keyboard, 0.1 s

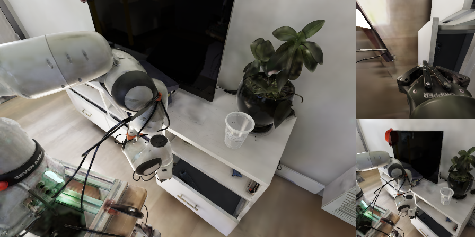R -53 931 453, 7 100 5, 60 -8 80, 0. Camera 1203, 0 72 69, 100 0 0

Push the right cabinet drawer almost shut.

> d7 w9 i2 l1
